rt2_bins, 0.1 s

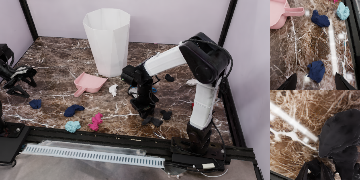R 141 -183 26, 0 0 -100, 65 -76 0, 21. L 164 316 90, -1 -61 -79, -100 1 1, 64. Camera -486 -221 767, 72 9 -69, 12 -99 0

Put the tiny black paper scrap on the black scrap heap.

0 128 128 128 128 128 128 217 128 128 128 128 128 128 84
